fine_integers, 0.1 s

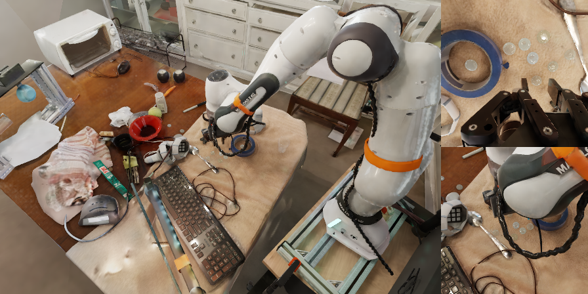R 537 131 58, 0 0 -100, 42 91 0, 32. Camera 37 560 888, 45 -40 -80, -66 -75 0
53652,13097,5808,-6787,-30654,34,3163

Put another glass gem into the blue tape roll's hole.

54722,13376,3506,-7831,-30377,49,3201
